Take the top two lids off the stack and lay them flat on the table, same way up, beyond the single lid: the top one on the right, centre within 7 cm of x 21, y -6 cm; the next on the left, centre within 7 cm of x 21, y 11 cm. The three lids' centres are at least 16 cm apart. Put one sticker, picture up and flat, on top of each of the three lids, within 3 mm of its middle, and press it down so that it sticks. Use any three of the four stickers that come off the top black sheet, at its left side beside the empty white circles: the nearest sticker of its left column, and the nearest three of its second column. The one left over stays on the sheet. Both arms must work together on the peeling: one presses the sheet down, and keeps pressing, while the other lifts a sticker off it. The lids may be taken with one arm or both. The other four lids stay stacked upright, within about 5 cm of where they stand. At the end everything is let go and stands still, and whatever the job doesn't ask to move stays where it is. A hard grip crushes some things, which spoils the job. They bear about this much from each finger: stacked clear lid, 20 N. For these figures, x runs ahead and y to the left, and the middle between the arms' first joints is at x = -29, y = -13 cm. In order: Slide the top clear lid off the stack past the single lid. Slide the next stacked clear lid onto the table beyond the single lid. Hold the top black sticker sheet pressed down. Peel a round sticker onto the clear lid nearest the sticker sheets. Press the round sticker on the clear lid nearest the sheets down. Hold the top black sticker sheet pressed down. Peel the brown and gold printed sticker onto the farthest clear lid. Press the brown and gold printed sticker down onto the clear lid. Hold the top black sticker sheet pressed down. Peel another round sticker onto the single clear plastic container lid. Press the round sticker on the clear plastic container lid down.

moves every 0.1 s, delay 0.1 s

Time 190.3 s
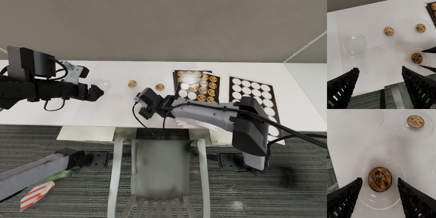C566 R473632308446578532549498587077 L418594314511583554598500480093

R499502501500500500478
R499502501500500500466
R499503501500500500477
R499505501500500500470
R499508501500500500481
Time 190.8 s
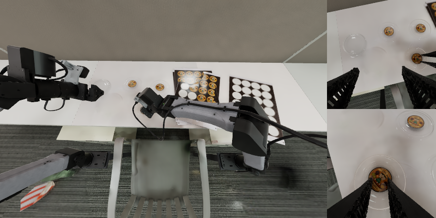C566 R473632308446578532549498587029 L418594314511583554598500480093

R499511501500500500491
R499514501
R499517501
R500520500
R503524499
